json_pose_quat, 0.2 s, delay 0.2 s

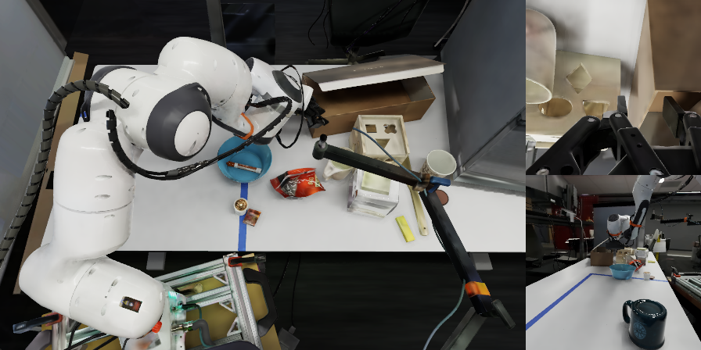R 407 -624 135, -8 -70 -71, 100 -10 -2, 40. Camera -167 -259 1012, 43 -13 -89, -28 -96 0
{"arm": {"position": [0.407, -0.624, 0.135], "rotation": [0.248, 0.683, 0.625, -0.286], "gripper": 0.040}}

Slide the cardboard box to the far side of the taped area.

{"arm": {"position": [0.415, -0.645, 0.115], "rotation": [0.254, 0.681, 0.628, -0.277]}}
